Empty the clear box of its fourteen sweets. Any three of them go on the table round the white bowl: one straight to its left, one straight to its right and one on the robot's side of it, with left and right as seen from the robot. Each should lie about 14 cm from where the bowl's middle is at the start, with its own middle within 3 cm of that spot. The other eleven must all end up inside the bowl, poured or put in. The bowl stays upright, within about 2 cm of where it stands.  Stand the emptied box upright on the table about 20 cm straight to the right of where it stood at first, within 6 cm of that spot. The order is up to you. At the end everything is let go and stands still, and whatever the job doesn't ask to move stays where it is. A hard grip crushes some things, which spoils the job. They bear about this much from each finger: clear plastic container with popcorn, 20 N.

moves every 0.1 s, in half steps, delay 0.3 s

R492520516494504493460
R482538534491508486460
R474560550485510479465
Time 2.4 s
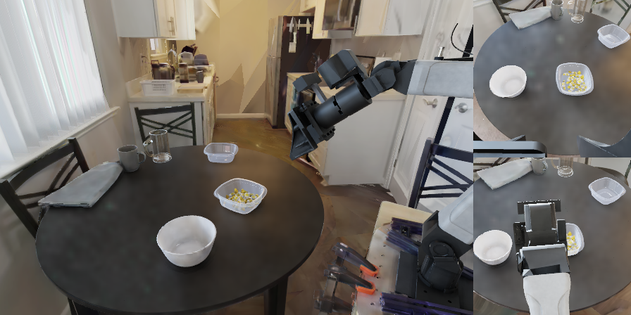C524 R539564399438565544559501581067

R472576554482514476487
R476578555482516474506
R487552538488512482500
R486548540490514483500
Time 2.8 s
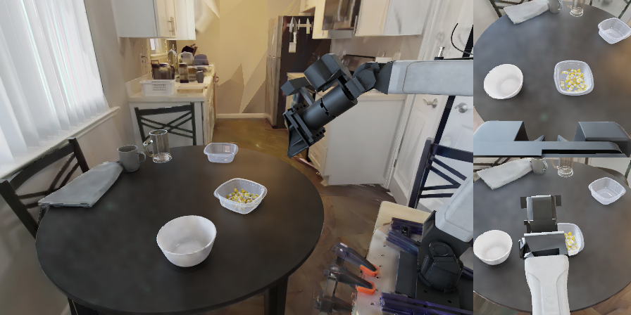C524 R534572406446574541561501579025

R484552545490516483500
R476566555487518480500
R492560538488514480500
R491560539490514483500
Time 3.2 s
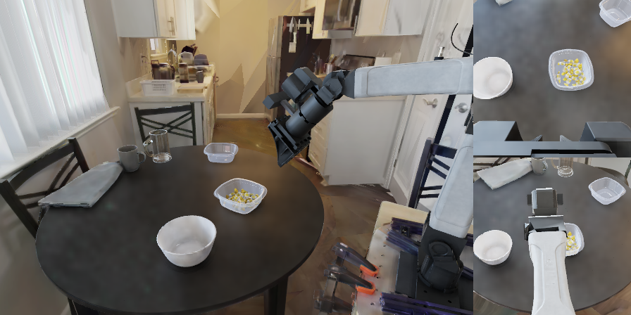C524 R529579413454580540565500576025

R487556544491516484500
R477566558492518482500
R492562538491516484500
R493564538491516484500
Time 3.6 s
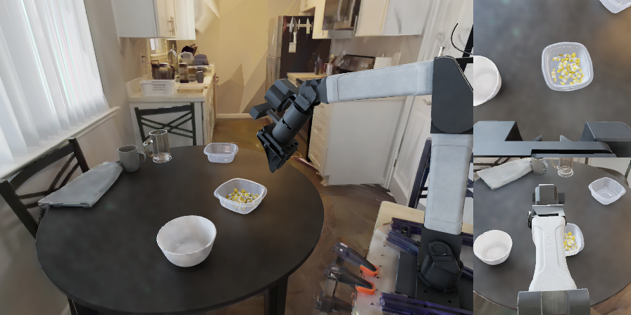C524 R526585419462584538569498573025

R489562545493516484500
R479570558495516485500
R493564538493514484500
R495566535493514484500
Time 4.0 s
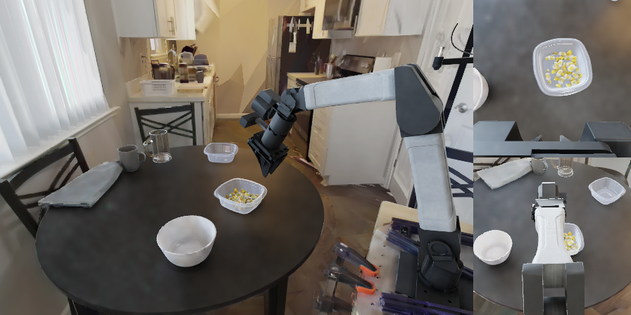C524 R522593426469588537572496569025

R488564542496514488500
R478572556498516488500
R494564536496514488500
R499570536495512490500
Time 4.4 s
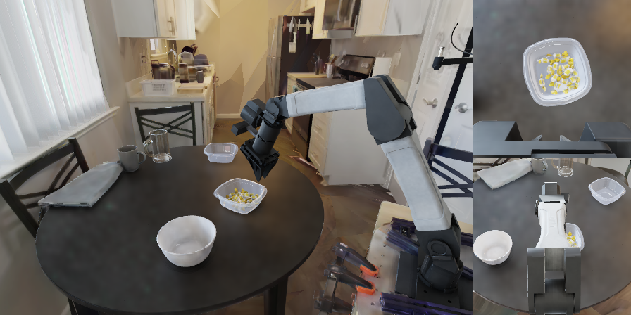C524 R517602434476590538576493565025

R493570540497512490500
R484576552498514493500
R498570533497512490500
R503570525495510490500
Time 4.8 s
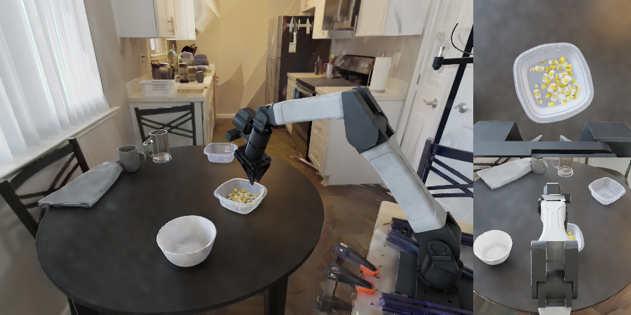C524 R513609442479590539578491561025

R500562526497508492500
R497558529498508495500
R504560523496508494500
R508558518496506494500
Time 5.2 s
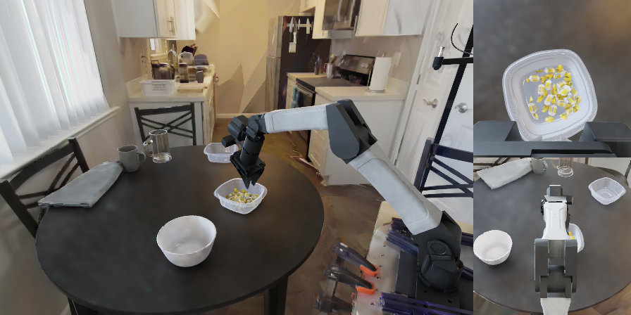C524 R510616447481590540580490559025

R508552512496506494500
R508548507496506494500
R508546507496504494500
R510546506494504493500
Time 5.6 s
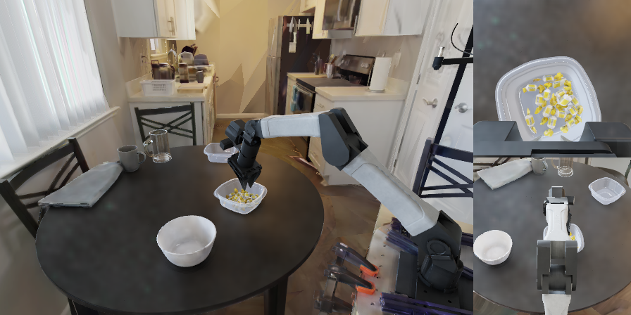C524 R510621450482590540581490558025

R511550504494504493500
R514552503495504491500
R515548500495504491500
R513542501494504493500
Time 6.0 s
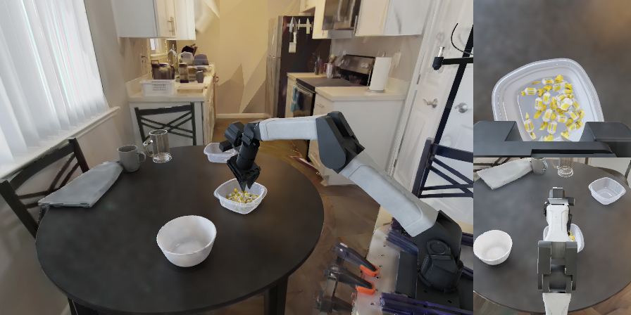C524 R509623451482590540581490558025

R513534501496504494500
R513532499496504494500
R514532497496504494500
R514534497496504494500
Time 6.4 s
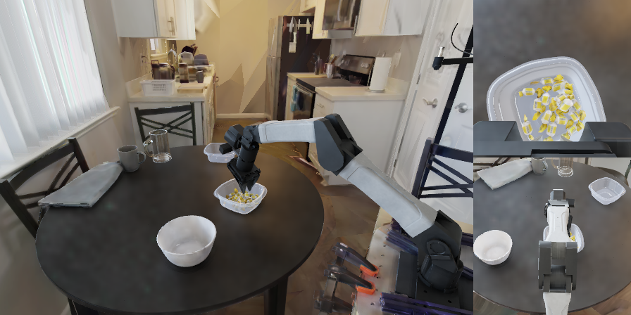C524 R509624451482590540581490558025

R514532497494504493500
R512530496496504494500
R508520497
hold
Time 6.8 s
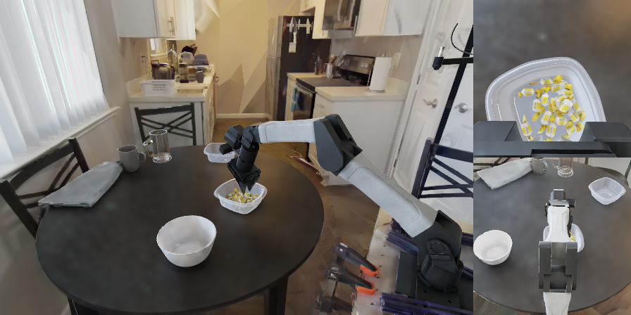C524 R510627451484591539582490557025

R501496498
R501496498
R501496498
R499494497
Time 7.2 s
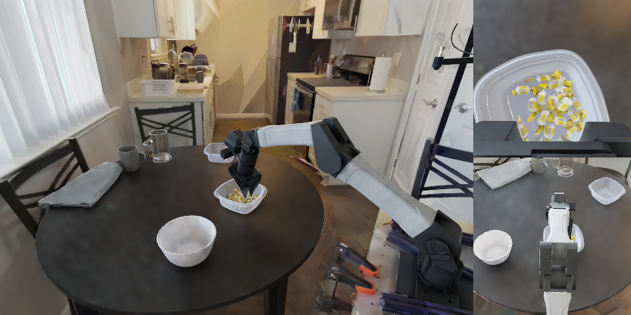C524 R511629451486591538582489556025

R498492499
R498490499
R496486500
R495486502
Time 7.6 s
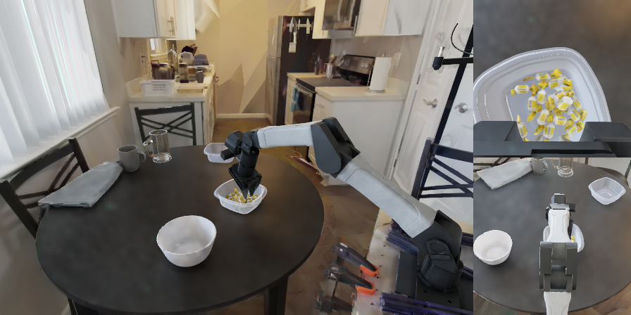C524 R511630451487592538582489556025

R495486502
R495486502
R495486502
R495486502
R497488503
R497488503
R497488503
R497490503
R497492503
R497496501
R497496501
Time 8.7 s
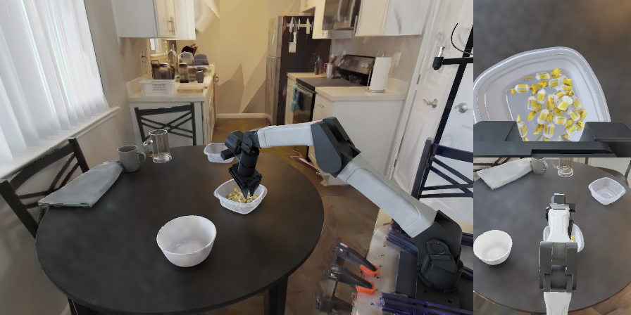C524 R511629451486591538582489556025

hold
hold
hold
hold
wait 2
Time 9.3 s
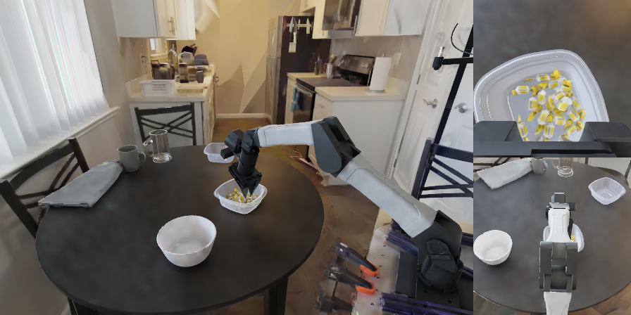C524 R511629451486591539582489556025

R503510497497494497500
R504516495496490494500
R504522495496488494500
R502528494496488494500
R506538490494488493500
R507544488492486493500
